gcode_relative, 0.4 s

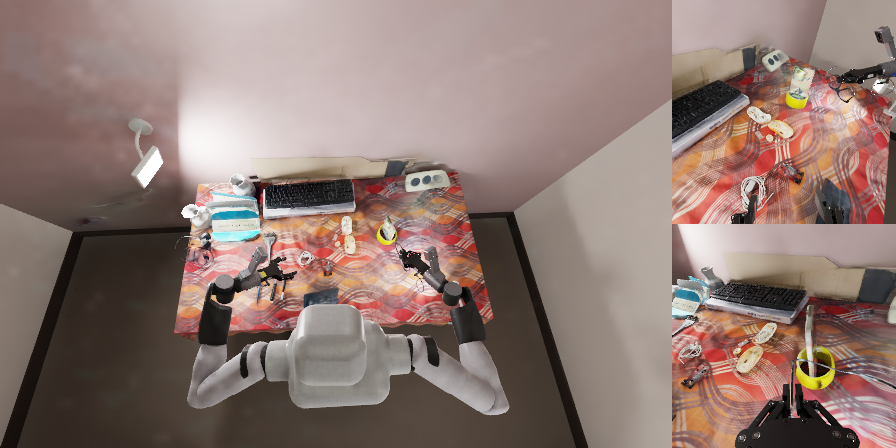R 373 -292 167, 75 52 -40, 49 -85 -18, 5. L 321 185 219, 39 -72 -57, -81 -57 16, 70. Camera 55 -7 1300, 38 -1 -93, -4 -100 -1

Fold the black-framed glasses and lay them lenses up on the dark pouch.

T1 G91 G1 X13.1 Y61.7 Z52.7 A17.2 B-10.7 C-13.3 S0.0
T2 G91 G1 X23.0 Y-104.1 Z33.6 A-0.9 B0.3 C-3.8 S70.4
